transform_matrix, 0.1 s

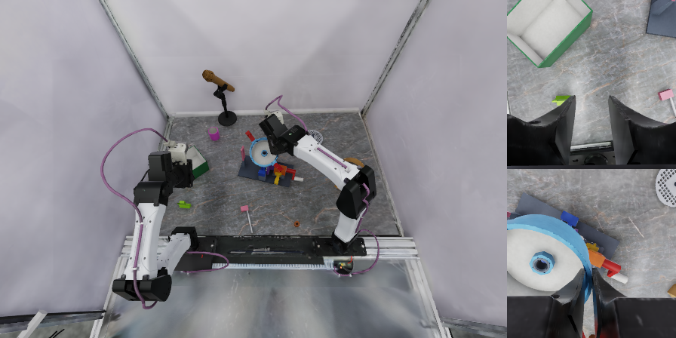R 360 -56 215, 65 5 -76, 20 -98 10, 8. L 217 293 238, 71 -7 -70, -11 -99 -1, 36. Camera -173 0 971, 50 5 -87, 1 -100 -5
right matrix: 0.735 0.196 0.649 0.360 0.215 -0.975 0.052 -0.056 0.644 0.101 -0.759 0.215; gripper: 0.008
left matrix: 0.694 -0.108 0.712 0.217 -0.080 -0.994 -0.073 0.293 0.716 -0.007 -0.698 0.238; gripper: 0.036

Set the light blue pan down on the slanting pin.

right matrix: 0.742 0.204 0.638 0.357 0.231 -0.972 0.042 -0.058 0.629 0.116 -0.769 0.211; gripper: 0.000
left matrix: 0.693 -0.108 0.713 0.217 -0.080 -0.994 -0.073 0.293 0.716 -0.007 -0.698 0.238
